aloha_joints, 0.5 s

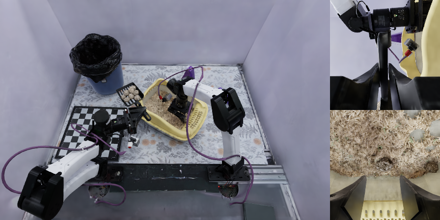R joints 35 118 90 -63 -1 -22, 298 -112 56, -1 0 -100, 85 -53 -1, 54. L joints -21 49 13 34 51 94, 229 100 222, 31 -95 -3, 2 4 -100, 12. Camera -193 19 887, 54 -2 -84, -1 -100 2
[-0.368, 0.850, 0.218, 0.586, 0.890, 1.633, 0.14, 0.613, 2.060, 1.579, -1.100, -0.015, -0.392, 0.64]

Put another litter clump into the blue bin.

[-0.368, 0.850, 0.218, 0.586, 0.890, 1.633, 0.00, 0.608, 2.108, 1.507, -0.974, -0.014, -0.396, 0.64]
